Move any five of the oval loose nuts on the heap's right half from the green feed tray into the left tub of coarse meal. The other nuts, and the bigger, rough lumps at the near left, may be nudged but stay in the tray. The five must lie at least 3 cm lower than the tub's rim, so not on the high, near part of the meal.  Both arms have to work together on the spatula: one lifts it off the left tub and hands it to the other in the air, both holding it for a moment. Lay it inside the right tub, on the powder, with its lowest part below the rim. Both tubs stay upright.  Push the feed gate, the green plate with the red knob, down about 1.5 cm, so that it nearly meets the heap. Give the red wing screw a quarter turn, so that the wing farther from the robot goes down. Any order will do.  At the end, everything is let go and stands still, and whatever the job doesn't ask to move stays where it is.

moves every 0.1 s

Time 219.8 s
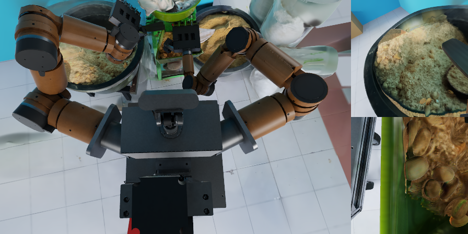C575 R497744418478596516446502416017e561683377 L433731422452587491460487591024e397632353

R500500500502499498500
R499500500501499498500
hold
R500500500501499499500
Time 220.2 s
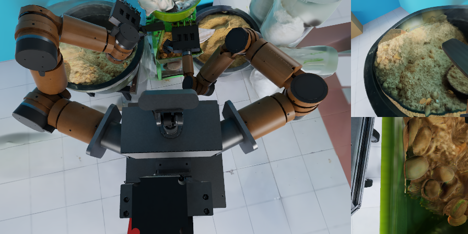C575 R497744418481596518447505415017e561683376 L433731422452587491460487591024e397632353

hold
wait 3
R500499501
R500499501501500499500
hold
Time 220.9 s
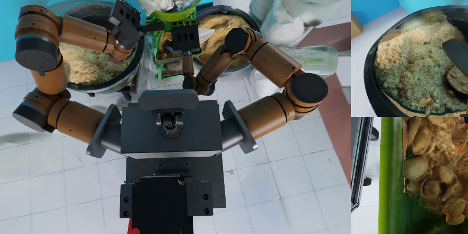C575 R497744418482596519448507415017e560683376 L433731422452587491460487591024e397632353

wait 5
R500499499
hold
R500499500
R500498500
R500498499
R500498499
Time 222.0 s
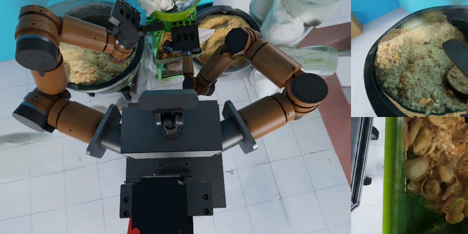C575 R497744418482596519448507415017e560683376 L433731422452587491460487591024e397632353

hold
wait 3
R500500501
R500501502
hold
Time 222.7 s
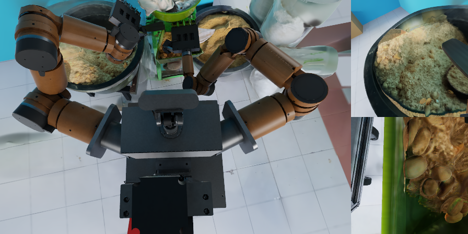C575 R497743418482596519448507415017e560683376 L433731422452587491460487591024e397632353

R500501500
hold
R499501500499500501494
R499502500498500501494
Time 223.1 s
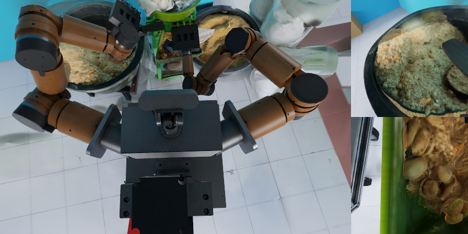C575 R496744418481596519448506415010e561683376 L433731422452587491460487591024e397632353

hold
R500501500499500501500e503506504
Re503507504
R500502500
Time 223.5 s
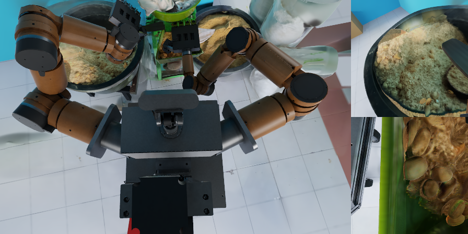C575 R496744418480596517448505415010e562684377 L433731422452587491460487591024e397632353

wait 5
R500499500
hold
R500499500
R499498499
R499497499
R500498500
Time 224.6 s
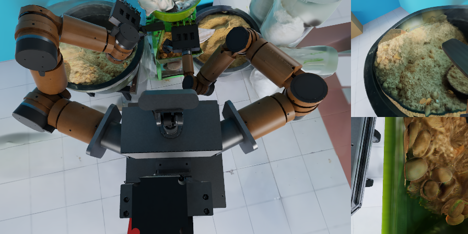C575 R496743417480597517448504415010e562684377 L433731422452587491460487591024e397632353

hold
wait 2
R499499500501499501506
R498498500502497502506
R499499500502495502509
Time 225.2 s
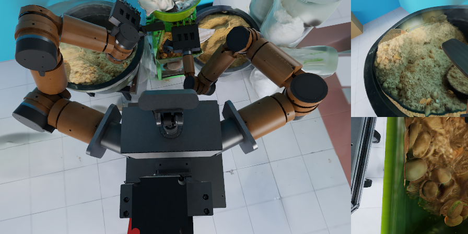C575 R496743417478596518450505413019e562684378 L433731422452587491460487591024e397632353

R499499500503494502508
R500499501502497501500
R499499501502497501500
R498499500503495502500
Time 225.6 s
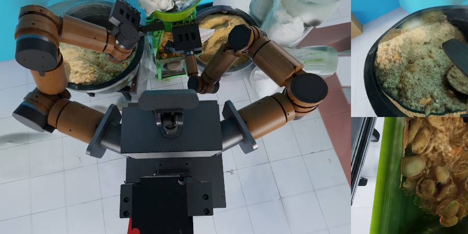C575 R495742417475595519455506411024e564683379 L433731422452587491460487591024e397632353

R500501500502496502500
R500501500
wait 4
R500501500
R501502501501501499500
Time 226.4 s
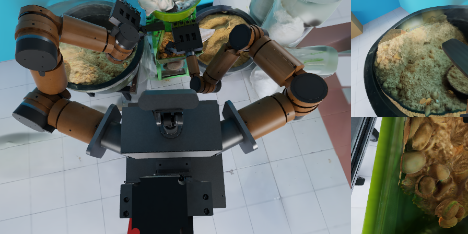C575 R495743417473594520458507409024e565684380 L433731422452587491460487591024e397632353

R501502501
R501501500500501498500
R501501501500502497500
R500501501500502498500
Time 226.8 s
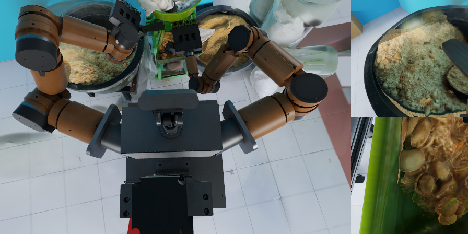C575 R496743418476595522456510411024e564684379 L433731422452587491460487591024e397632353

R501501501500502498500
R501500501500502498500
R501500501500502498500
R501501501500502498500
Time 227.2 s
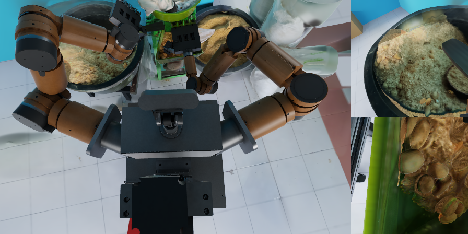C575 R496743418480595523454511412024e563684378 L433731422452587491460487591024e397632353

R500500500500500500500
R500500500500500500500
hold
hold
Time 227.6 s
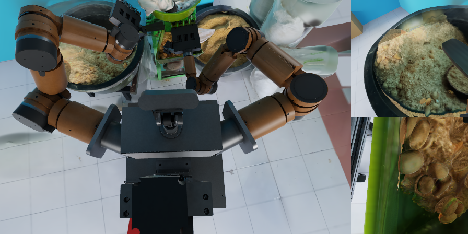C575 R496743418480595523453511412024e562684377 L433731422452587491460487591024e397632353

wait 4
R501499501501500499500
R501498501502500499500
R501498501503500498500
R500498501503500498500
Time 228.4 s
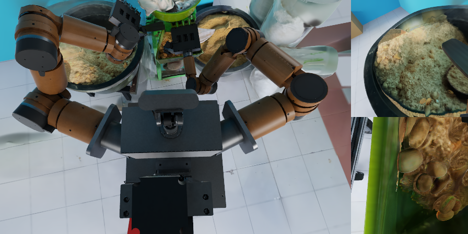C575 R496743419482595526454515413024e562684377 L433731422452587491460487591024e397632353

R500498501502500499500
R501498501502500499500
R501498501503500498500
R501498501503500498500
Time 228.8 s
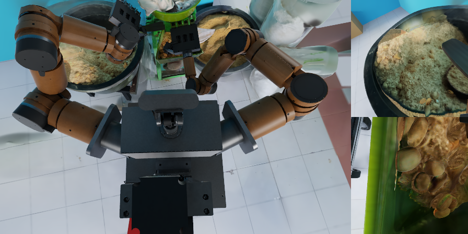C575 R496742419484594529454519413024e561685376 L433731422452587491460487591024e397632353

R500498501503500498500e500507501
R500498501503500498500e500507501
R501499501503500499500
R501498501503500498500
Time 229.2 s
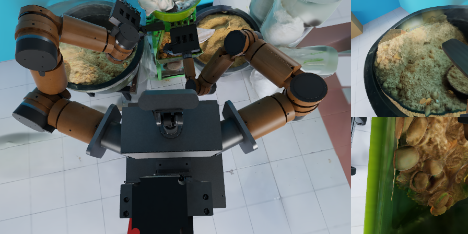C575 R496741419486593534455524414024e560686376 L433731422452587491460487591024e397632353

R501498501503500498500
R501498501503500498500
R501498501503500498500
R501498501
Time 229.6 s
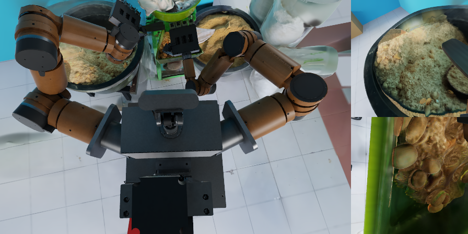C575 R496740420488592537456529415024e560687375 L433731422452587491460487591024e397632353

hold
Re502505502
Re502505502
hold
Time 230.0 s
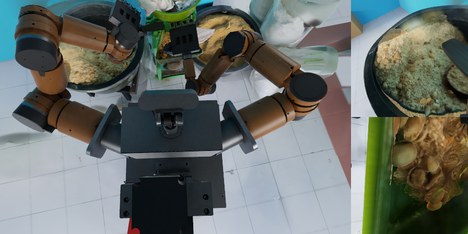C575 R497740420489592538455530416024e560688376 L433731422452587491460487591024e397632353

hold
hold
hold
hold
